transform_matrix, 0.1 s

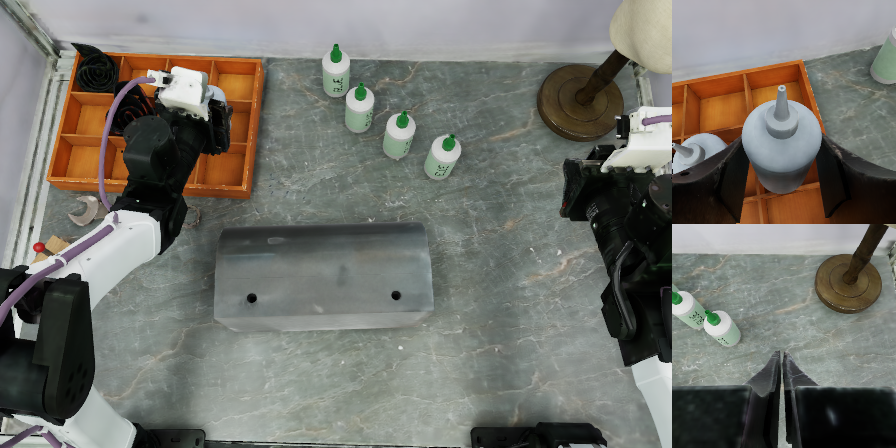R 378 -310 263, 93 -1 -36, -1 -100 1, 0. L 542 206 132, 95 -23 -23, -25 -97 -4, 51. Camera 116 2 866, 29 0 -96, -1 -100 0
right matrix: 0.362 -0.011 0.932 0.378 0.001 -1.000 -0.012 -0.310 0.932 0.006 -0.362 0.263; gripper: 0.000
left matrix: 0.210 -0.246 0.946 0.542 -0.092 -0.968 -0.231 0.206 0.973 -0.039 -0.226 0.132; gripper: 0.051

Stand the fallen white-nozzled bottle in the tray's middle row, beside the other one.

left matrix: 0.092 -0.224 0.970 0.559 -0.022 -0.975 -0.223 0.198 0.996 -0.001 -0.094 0.149; gripper: 0.010
